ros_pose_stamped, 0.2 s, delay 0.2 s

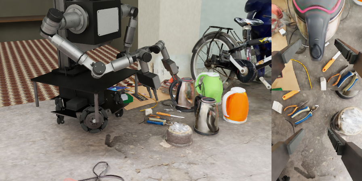R 441 72 235, 15 31 -94, 91 -41 1, 46. L 424 481 219, 29 30 -91, 72 -70 -1, 66. Base. Camera 1184 -1517 919, -45 82 -34, 88 48 0
right_pose: {position: {x: 0.4407, y: 0.0717, z: 0.2353}, orientation: {x: -0.826, y: -0.536, z: -0.147, w: 0.090}}
right_gripper: {position: 0.0458}
left_pose: {position: {x: 0.4243, y: 0.4809, z: 0.2188}, orientation: {x: -0.900, y: -0.380, z: -0.195, w: 0.086}}
left_gripper: {position: 0.0661}
base: {forward: 0.0000, left: 0.0000, turn_left: 0.000}

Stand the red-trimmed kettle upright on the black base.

right_pose: {position: {x: 0.4406, y: 0.0717, z: 0.2354}, orientation: {x: -0.826, y: -0.536, z: -0.147, w: 0.090}}
right_gripper: {position: 0.0465}
left_pose: {position: {x: 0.4172, y: 0.4740, z: 0.2376}, orientation: {x: -0.900, y: -0.380, z: -0.195, w: 0.086}}
left_gripper: {position: 0.0708}
